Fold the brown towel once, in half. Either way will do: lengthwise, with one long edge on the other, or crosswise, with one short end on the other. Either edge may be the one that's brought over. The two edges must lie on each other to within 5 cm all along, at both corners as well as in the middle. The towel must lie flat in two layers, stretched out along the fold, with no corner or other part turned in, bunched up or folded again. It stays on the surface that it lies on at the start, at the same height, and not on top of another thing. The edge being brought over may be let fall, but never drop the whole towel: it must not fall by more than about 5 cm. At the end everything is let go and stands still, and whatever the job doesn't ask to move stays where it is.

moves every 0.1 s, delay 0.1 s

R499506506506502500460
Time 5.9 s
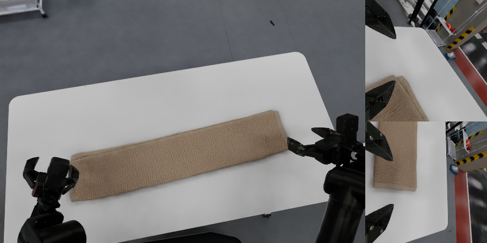C569 R592725326465569564593515534095e575687214 L391730308475563573585550486095e430692182

R497513512512505499460
R494521509513506501460
R494520507512505501474e484507479
R498513503507504501490e500502482
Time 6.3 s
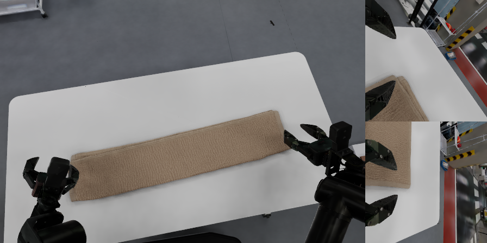C569 R591728331470557576595508531057e568690210 L391730308475563573585550486095e430692182

R498513500506503500500
R499510503508503499500
R497515500507503501500e499501485
R499510499504502500500e509499486
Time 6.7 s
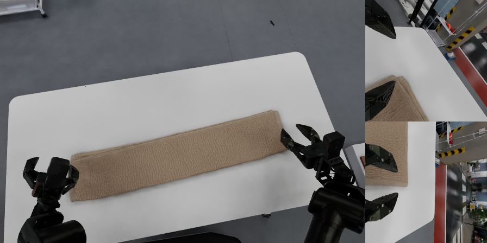C569 R590732333474548584596504527051e565691205 L391730308475563573585550486095e430692182

R500510497503502499500
R500507500505502499500
R498510499504502501500e507498490
R500509499504502501500e513497489
